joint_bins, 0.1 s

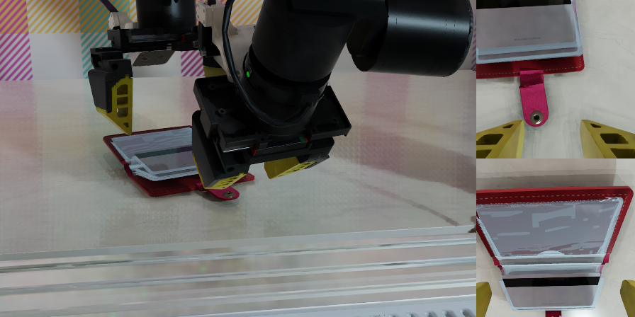R joints 54 131 108 -72 -2 34, 244 39 49, -8 -4 -100, 34 -94 0, 92. L joints -87 115 70 -50 -39 -103, 122 -16 31, 62 11 -78, 24 -97 6, 39. Camera -373 65 197, 94 -14 -30, -14 -99 0

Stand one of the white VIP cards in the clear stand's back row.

128 128 128 128 128 128 255 128 132 133 123 129 123 109
